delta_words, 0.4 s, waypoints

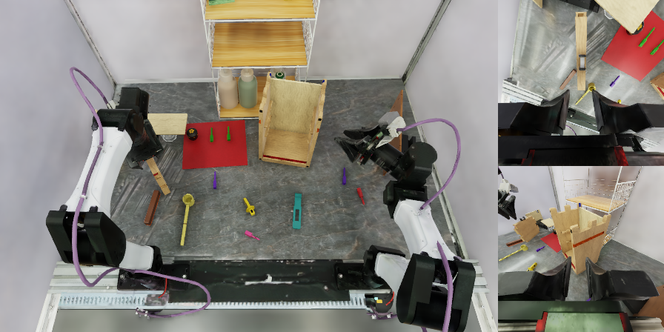R 232 714 500, -70 -6 71, 71 -1 70, 30. L -299 770 469, -20 92 35, 87 0 50, 45. Camera 955, -2 87 50, 100 3 0

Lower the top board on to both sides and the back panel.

R right 0 tipaway 0 open 1 L left 14 down 68 away 26 tipaway 0 open 1
